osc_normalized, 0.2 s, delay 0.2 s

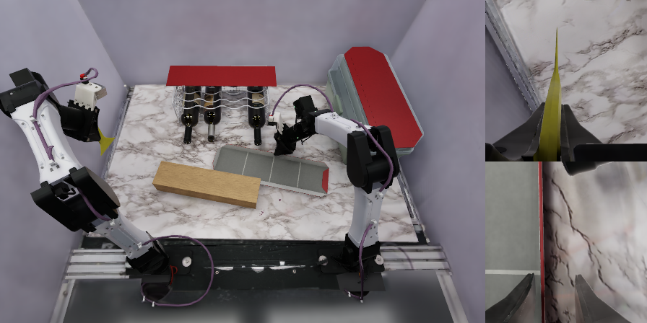R 401 -95 34, 5 72 -69, 96 -22 -16, 25. L 331 476 240, 49 -17 -85, -40 -92 -5, 7. Camera -110 43 852, 49 -1 -87, -1 -100 0

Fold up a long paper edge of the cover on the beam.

[0.003, -0.002, 0.005, 0.001, -0.005, 0.000, 0.40, 0.000, 0.000, 0.000, -0.002, 0.005, 0.002, 1.00]
